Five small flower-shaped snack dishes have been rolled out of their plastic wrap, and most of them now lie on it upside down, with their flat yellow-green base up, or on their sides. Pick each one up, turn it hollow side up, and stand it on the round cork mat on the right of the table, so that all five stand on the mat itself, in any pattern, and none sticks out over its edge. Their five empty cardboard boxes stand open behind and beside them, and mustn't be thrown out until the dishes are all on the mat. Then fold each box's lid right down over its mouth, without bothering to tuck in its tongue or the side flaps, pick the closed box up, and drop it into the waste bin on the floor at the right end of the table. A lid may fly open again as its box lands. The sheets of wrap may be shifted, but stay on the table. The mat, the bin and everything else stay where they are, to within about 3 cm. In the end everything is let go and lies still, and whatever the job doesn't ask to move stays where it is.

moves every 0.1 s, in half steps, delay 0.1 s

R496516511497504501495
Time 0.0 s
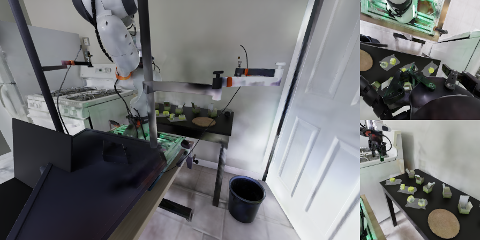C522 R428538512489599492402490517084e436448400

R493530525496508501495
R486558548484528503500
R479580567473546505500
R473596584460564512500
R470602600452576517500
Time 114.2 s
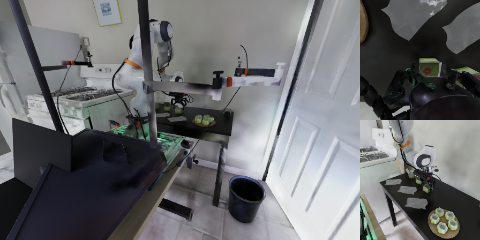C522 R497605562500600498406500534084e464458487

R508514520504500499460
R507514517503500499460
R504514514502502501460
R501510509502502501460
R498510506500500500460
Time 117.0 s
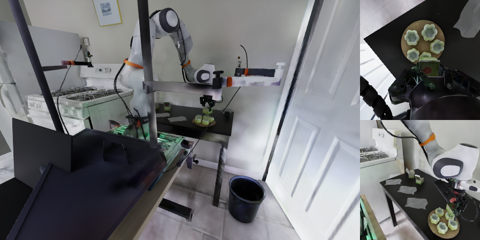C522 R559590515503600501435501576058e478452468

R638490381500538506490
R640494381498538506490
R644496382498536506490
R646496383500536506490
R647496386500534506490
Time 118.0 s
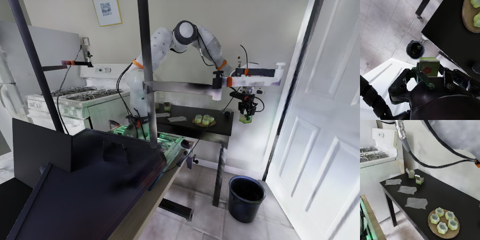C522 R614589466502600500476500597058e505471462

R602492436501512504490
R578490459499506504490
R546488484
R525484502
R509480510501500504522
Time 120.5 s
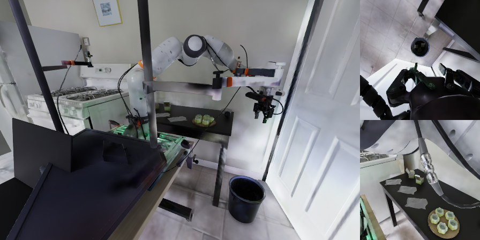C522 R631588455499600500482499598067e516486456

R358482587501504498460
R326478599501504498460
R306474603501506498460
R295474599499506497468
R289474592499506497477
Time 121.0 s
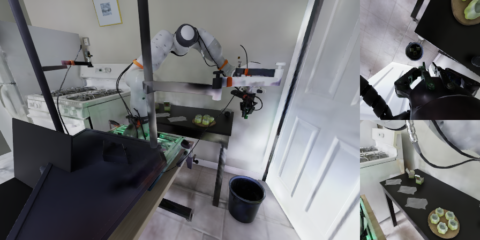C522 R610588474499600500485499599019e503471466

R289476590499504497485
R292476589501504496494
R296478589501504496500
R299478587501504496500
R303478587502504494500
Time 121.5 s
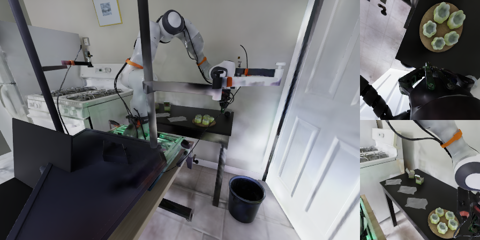C522 R577586496498600499490501600000e483455468

R307478588502506494500
R309478589504506495500
R310478591504504495500
R312478592504504495500
R316478593504504495500
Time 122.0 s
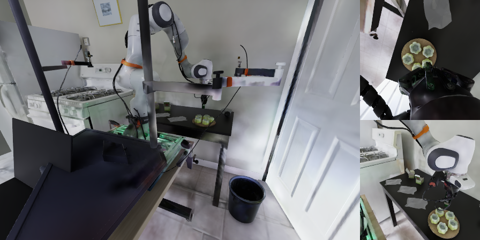C522 R544583516498600498496502600000e468446464

R318480594506504496500
R322480593506504496500
R325482592506504496500
R327484591504504495500
R329484591504502495500
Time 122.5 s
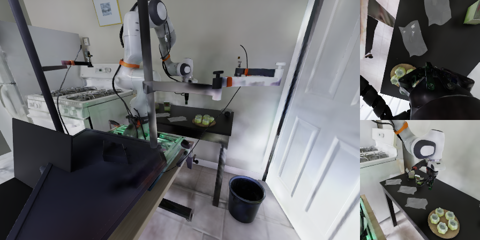C522 R511581537498600499501501600000e459443461

R332486590504502495500
R335484591
R354484587501502496500
R370486582
R405492562
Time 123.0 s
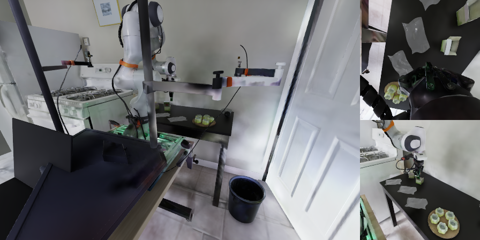C522 R479578556499600501504499600000e452443464

R434498545
R467502522
R487502508
R496502499
R498500495
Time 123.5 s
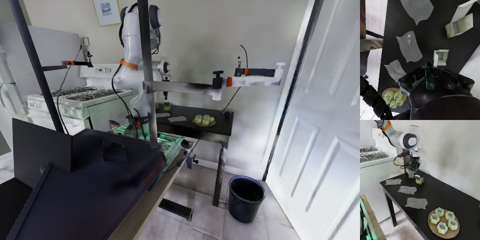C522 R468578564499600501506499600000e450444468

R496500494
R496498492
R496498494
R495498496
R496498499
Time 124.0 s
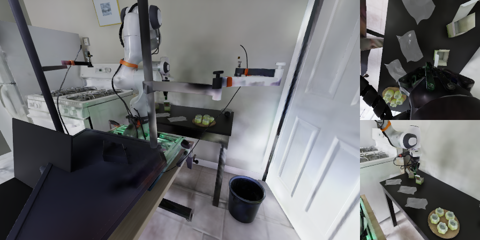C522 R468578564500600500505500600000e450444468

hold
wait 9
R499516497
R498534499
R499562502
R498586506502502501500
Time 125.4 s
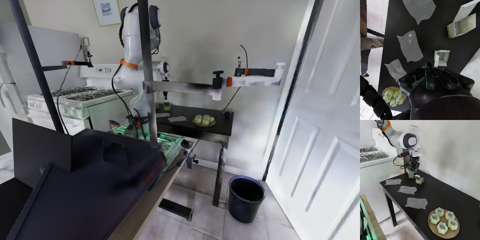C522 R468579563500600499504501600000e450445469

R500586523
R500574536
R502544562
R502518585506504502500
R504510605506504502500
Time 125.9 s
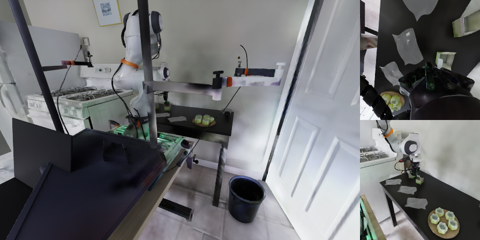C522 R468588566501600498504502600000e450449477

R503512609
R502536600
R502560594
R499576570
R500582551
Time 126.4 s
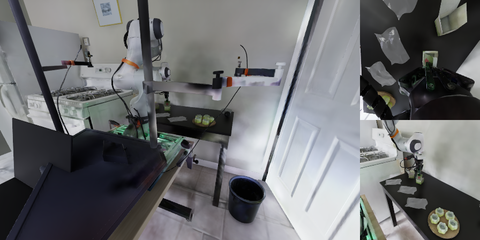C522 R469589582502600501504499600000e450455486

R497570533
R498556525
R499542521
R498536518505502504500
R499528516505502504500
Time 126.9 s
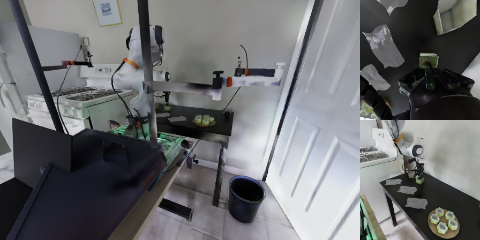C522 R469598585502600498504502600000e451461493

R499524516505502504500
R499506510505502504500
R497490501505502504500
R497490501505502504540
R498492499505502504540
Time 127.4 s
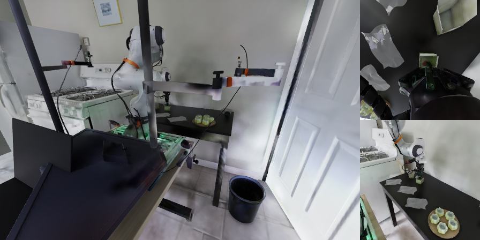C522 R469598586502600498505502600001e451461494

R497498497505502504540
R498504495503502503540
R496506492503502503540
R496506492503502503540
R498506493503502503540
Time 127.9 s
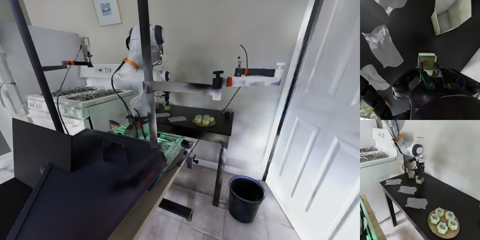C522 R469597586501600499505501600040e451461493

R499504496503500503540
R501514498502498501532
R502526501502498501523
R504540501502498501515
R502554505502498501507
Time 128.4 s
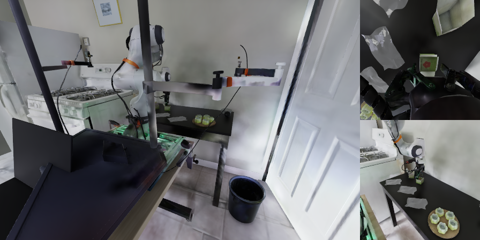C522 R468598585500600500506500600081e451461493

R504556508
R503552510
R502538511
R504524514
R504514514
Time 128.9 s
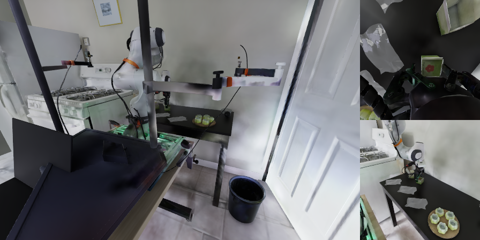C522 R468605584500600500507500600084e451463496

R503510516
R503510516500498500460
R504510514500498500460
R504510514500498500460
R502510513500498500460
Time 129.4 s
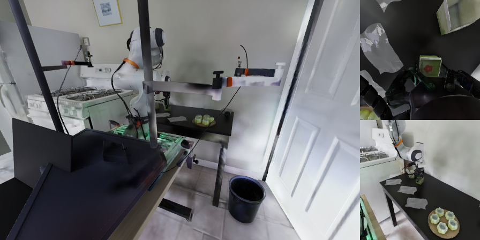C522 R468606584500600500506500600068e451464496

R501508509500498500460
R500508506500500500460
R499508502497500501460
R500508500497500501460
R498508499
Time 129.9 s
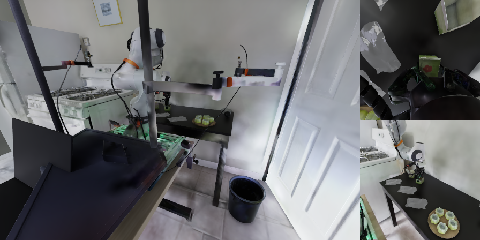C522 R469606586501600501505499600057e451465497

R499508497
R499508497
R499508496
R499492496
R499476496
R512462483
R528450467
R561442432
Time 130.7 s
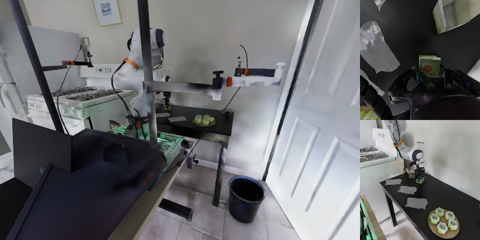C522 R469605587500600502505498600057e451465497

R589434402
R615434368
R627436345
R631440336
R627444334
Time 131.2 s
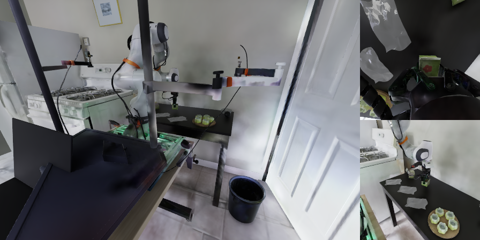C522 R491599573501600500505500600057e458458489

R622448337
R618452342
R618456346
R617460350
R618464354
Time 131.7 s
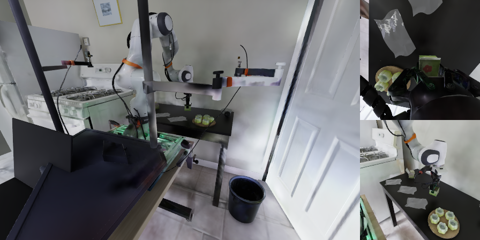C522 R521593547500600499505501600057e466452477

R617466356
R618468361
R618468361
R616470364
R621470368
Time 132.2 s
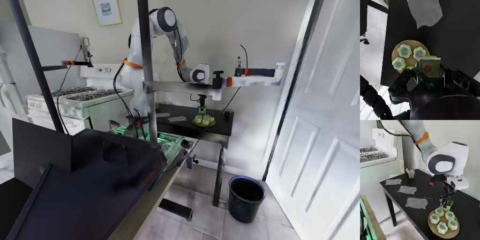C522 R548590520501600499505501600057e473450469

R624472373
R628478375
R633484379
R635490379
R638494381
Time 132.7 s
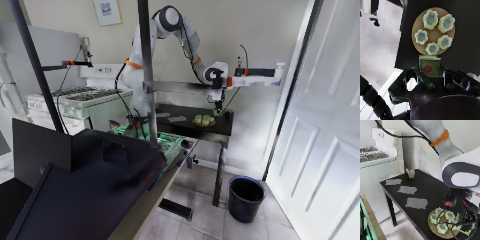C522 R575586495502600501505499600057e482453464

R641496379
R643498380
R647500381
R648502382
R650504383
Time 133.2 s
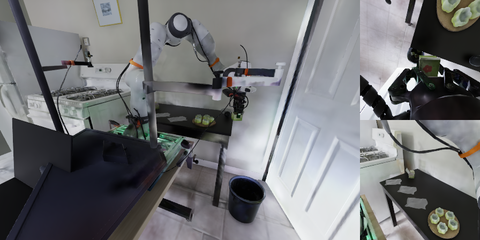C522 R602587470502600501505499600057e497462461

R638504395
R627504406
R599502435
R576498458
R548494485
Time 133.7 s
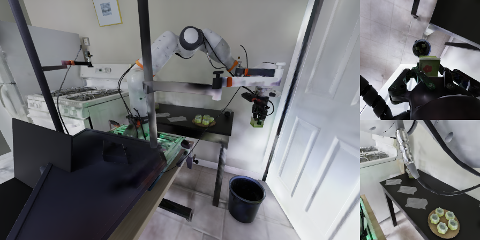C522 R624589450501600500506500600057e512477455

R525488500
R510482508501500503522
R502478507501500503522
R499478504501502503522
R497478501501502503515
